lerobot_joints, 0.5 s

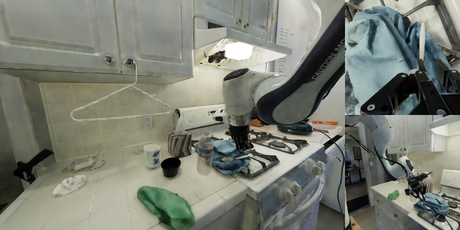R joints -3 6 -10 -141 -52 151 -25, 490 -159 104, 13 -43 -89, -84 44 -33, 23. Camera 253 339 350, 84 -52 -16, -53 -85 -4
{"j1.pos": -2.8, "j2.pos": 6.1, "j3.pos": -10.4, "j4.pos": -141.2, "j5.pos": -52.4, "j6.pos": 151.3, "j7.pos": -25.1, "grip.pos": 26}

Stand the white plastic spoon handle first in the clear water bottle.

{"j1.pos": -3.5, "j2.pos": 8.0, "j3.pos": -10.7, "j4.pos": -140.4, "j5.pos": -54.2, "j6.pos": 152.2, "j7.pos": -23.2, "grip.pos": 26}
